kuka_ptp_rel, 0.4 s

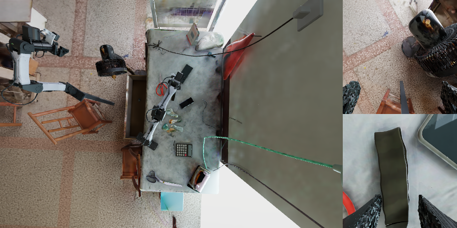R joints 5 153 145 -73 -4 -28, 538 -334 276, 14 9 -99, 55 -83 0, 45. L joints 13 76 98 -84 7 9, 272 445 559, 48 0 -88, 2 -100 2, 94. Camera 265 -482 1540, 4 3 -100, 55 -83 0

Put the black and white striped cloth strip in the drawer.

R: PTP_REL {A1 -0.09, A2 0.26, A3 0.50, A4 -0.41, A5 -0.23, A6 0.01}
R: GRIP(39.2)
